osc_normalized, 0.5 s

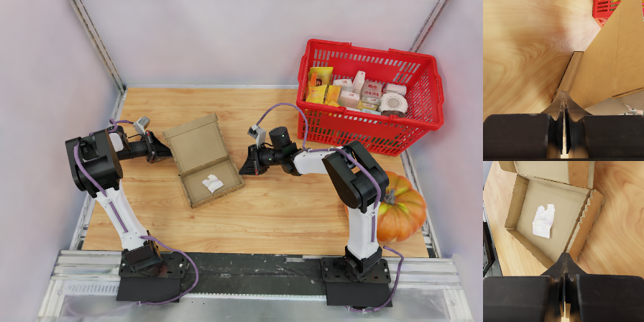R 319 41 48, 16 86 -48, 63 -46 -63, 0. L 380 290 60, 43 -84 -34, -8 -41 91, 0. Camera -164 17 952, 50 3 -87, 3 -100 -2

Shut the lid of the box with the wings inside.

[0.011, 0.000, 0.012, 0.009, -0.006, -0.010, 1.00, -0.161, -0.078, 0.167, 0.195, -0.163, -0.076, 1.00]
